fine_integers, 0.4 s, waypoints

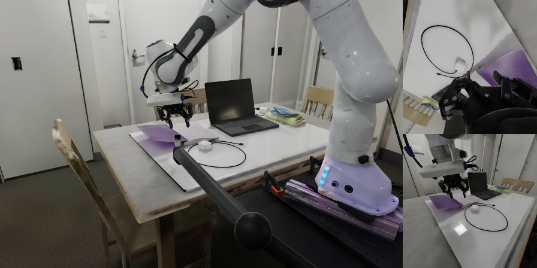R 549 281 113, 2 -27 -96, 69 70 -18, 70. Camera -405 734 494, 80 -47 -37, -50 -86 0
54909,28089,11257,11076,27843,-3720,6956

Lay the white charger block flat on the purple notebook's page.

50847,19244,8581,18720,25094,-263,7014
